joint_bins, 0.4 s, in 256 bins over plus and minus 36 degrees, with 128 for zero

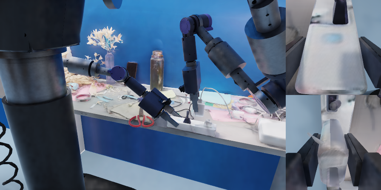R joints 126 -58 -112 -113 44 136 -40, 328 -369 108, 0 -20 -98, 100 0 0, 24. L joints 46 106 -17 -52 -61 27 28, 338 -296 27, -2 -83 -55, -100 3 -1, 54. Camera -386 -418 426, 87 33 -36, 36 -93 0

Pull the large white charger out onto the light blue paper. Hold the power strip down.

140 130 130 133 134 134 125 21 128 127 130 127 127 126 130 100
